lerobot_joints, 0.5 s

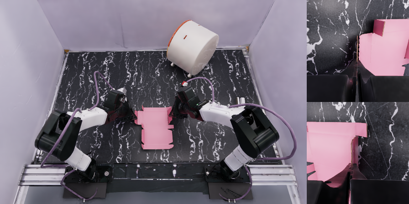R joints 34 91 44 -5 -4 44, 285 -70 47, 48 40 -78, -1 -89 -46, 1. L joints -25 89 36 0 12 -40, 278 116 29, 48 -44 -76, 6 -85 52, 1. Camera -194 11 966, 51 1 -86, 0 -100 -1
{"right_j1.pos": 34.4, "right_j2.pos": 90.8, "right_j3.pos": 44.1, "right_j4.pos": -5.0, "right_j5.pos": -4.2, "right_j6.pos": 44.0, "right_grip.pos": 1, "left_j1.pos": -24.6, "left_j2.pos": 88.6, "left_j3.pos": 36.2, "left_j4.pos": 0.1, "left_j5.pos": 11.7, "left_j6.pos": -39.8, "left_grip.pos": 1}

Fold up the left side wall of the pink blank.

{"right_j1.pos": 34.0, "right_j2.pos": 85.3, "right_j3.pos": 48.8, "right_j4.pos": -11.1, "right_j5.pos": -7.8, "right_j6.pos": 46.9, "right_grip.pos": 0, "left_j1.pos": -18.5, "left_j2.pos": 92.4, "left_j3.pos": 28.0, "left_j4.pos": 20.3, "left_j5.pos": 24.3, "left_j6.pos": -42.6, "left_grip.pos": 0}
